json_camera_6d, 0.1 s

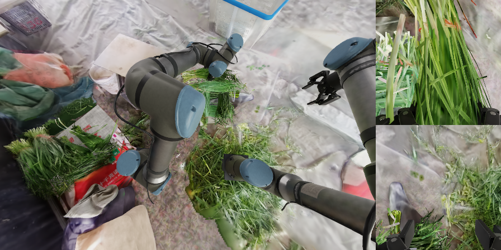R 618 -150 550, 2 27 96, -1 96 -27, 87. L 145 -380 783, -26 -1 97, 4 -100 0, 70. Camera 946, -2 -28 -96
{"right": {"position": [0.618, -0.150, 0.550], "rotation": [1.000, 0.005, -0.019, -0.010, 0.962, -0.273], "gripper": 0.087}, "left": {"position": [0.145, -0.380, 0.783], "rotation": [-0.965, -0.036, -0.261, 0.036, -0.999, 0.005], "gripper": 0.070}}

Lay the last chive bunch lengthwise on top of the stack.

{"right": {"position": [0.618, -0.150, 0.550], "rotation": [1.000, 0.005, -0.021, -0.011, 0.962, -0.274], "gripper": 0.088}, "left": {"position": [0.185, -0.308, 0.788], "rotation": [-0.959, -0.020, -0.282, 0.022, -1.000, -0.006], "gripper": 0.031}}
